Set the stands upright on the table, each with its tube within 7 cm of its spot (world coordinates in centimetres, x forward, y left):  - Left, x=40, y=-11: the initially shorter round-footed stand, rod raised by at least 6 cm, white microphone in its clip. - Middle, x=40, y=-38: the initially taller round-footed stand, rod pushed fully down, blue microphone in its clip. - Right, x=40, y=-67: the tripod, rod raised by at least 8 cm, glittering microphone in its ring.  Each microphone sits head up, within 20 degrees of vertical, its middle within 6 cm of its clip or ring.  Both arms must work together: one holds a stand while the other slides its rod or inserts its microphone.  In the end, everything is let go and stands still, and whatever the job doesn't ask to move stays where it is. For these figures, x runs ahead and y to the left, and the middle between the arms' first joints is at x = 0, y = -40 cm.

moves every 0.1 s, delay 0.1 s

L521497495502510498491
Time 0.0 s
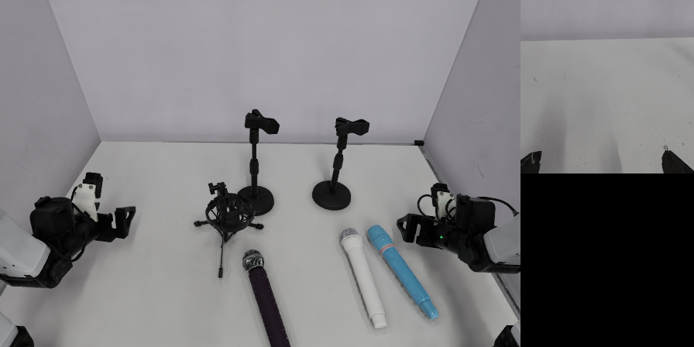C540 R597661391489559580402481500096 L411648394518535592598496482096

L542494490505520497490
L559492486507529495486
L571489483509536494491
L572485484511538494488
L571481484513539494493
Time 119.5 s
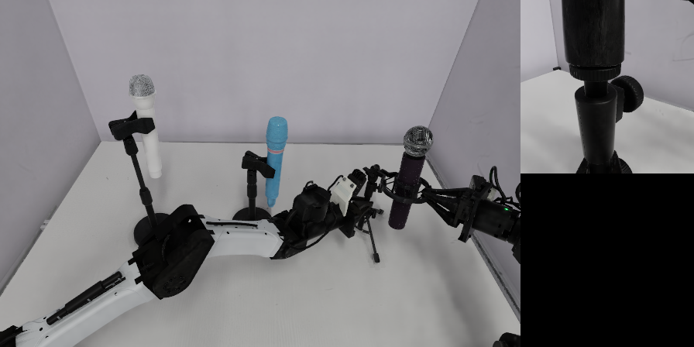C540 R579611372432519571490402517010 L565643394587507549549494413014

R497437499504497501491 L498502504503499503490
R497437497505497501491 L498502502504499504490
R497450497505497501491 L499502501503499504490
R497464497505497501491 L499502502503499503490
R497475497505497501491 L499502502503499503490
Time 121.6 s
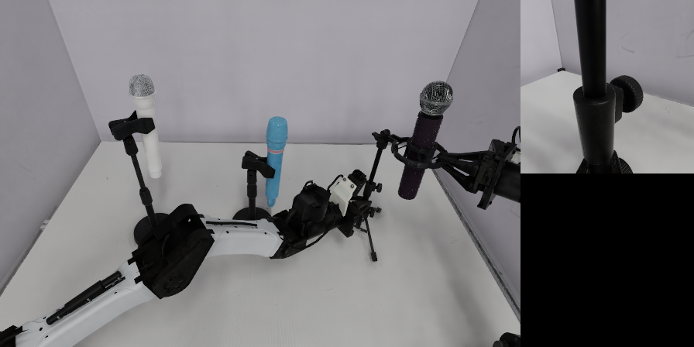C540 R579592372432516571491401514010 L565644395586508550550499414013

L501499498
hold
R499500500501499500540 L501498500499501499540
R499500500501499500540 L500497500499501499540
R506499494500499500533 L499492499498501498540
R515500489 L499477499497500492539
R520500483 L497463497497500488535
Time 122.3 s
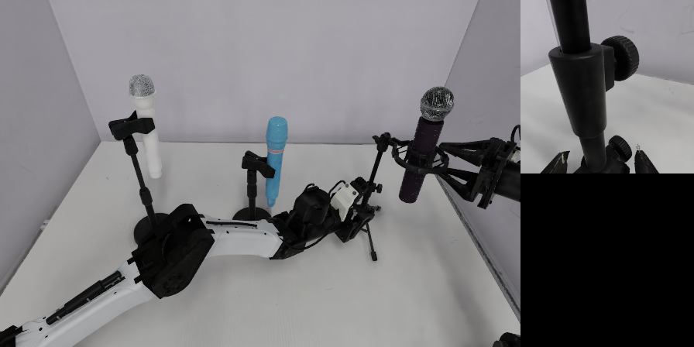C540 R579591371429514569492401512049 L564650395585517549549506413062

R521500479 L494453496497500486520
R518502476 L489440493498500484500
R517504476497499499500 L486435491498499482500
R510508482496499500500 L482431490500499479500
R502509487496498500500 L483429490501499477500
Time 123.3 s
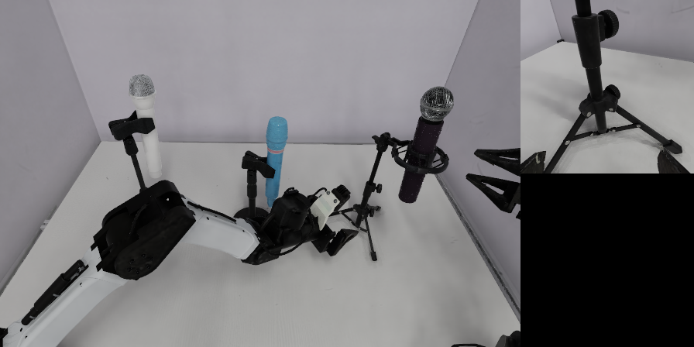C540 R588589363430514570491401510049 L549649386583527548548508413089

R500505499 L499440500501499477500
R501503500 L499440501501499477500
R501502501 L499441501500499477500
L499442501500499477500
R501500501 L501443502500499478500
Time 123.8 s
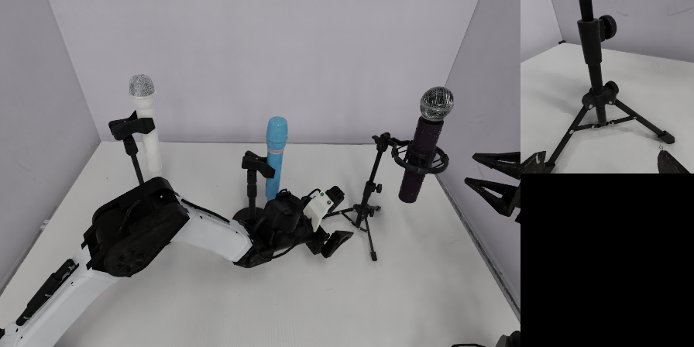C540 R588590362430515570492401513049 L545648384584526548548508413089

R502500501 L504444504500499478500
L506445505500499478500
L506446505500499478500
L506446505500499478500
L506447505500499478500
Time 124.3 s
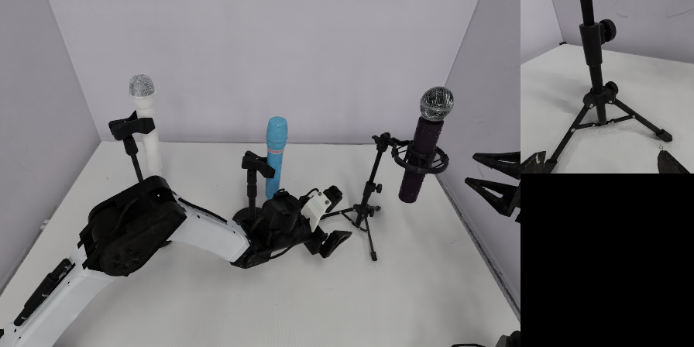C540 R588590362431515570491401513049 L545647383584525548548508413089

L506449505500499479500
L505456504499499481500
L505465503499499484500
L504475501499500488500
L504483501499500492500
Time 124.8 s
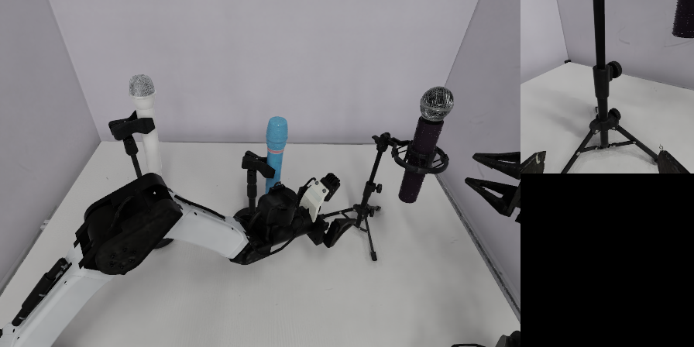C540 R588590362431515570491401513049 L546637385586514550550502413089

L502491500499500495500
L502496499
hold
L500504499
L500504499
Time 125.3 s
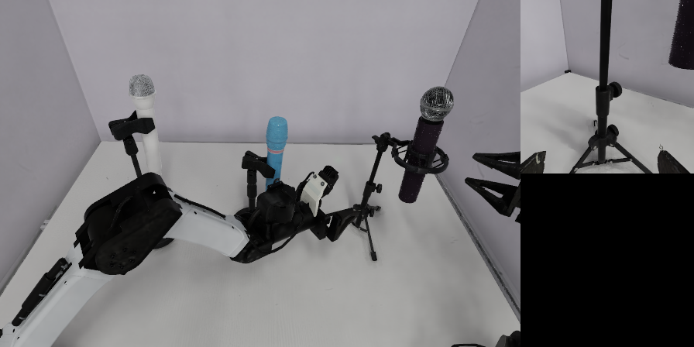C540 R588590362431515571491401513049 L546633385586508550551498414089

L500504499
L500504499
L500504499
L500504500
L500504500
L500504500
L500504499
L500504499
L500504500
L500503500
L500504500
L500503499
L500502500
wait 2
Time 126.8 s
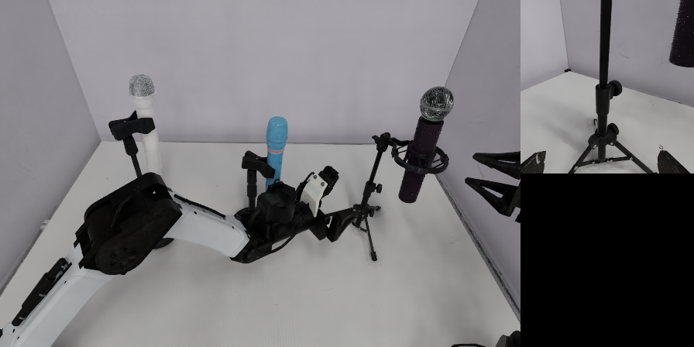C540 R588590362431515571491401513049 L546633385586509550551498414089

hold
hold
hold
hold
hold
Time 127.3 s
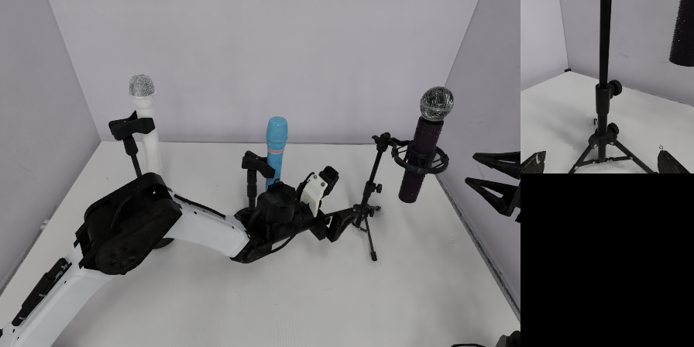C540 R588590362431515571491401513049 L546633385586509550551498414089

done
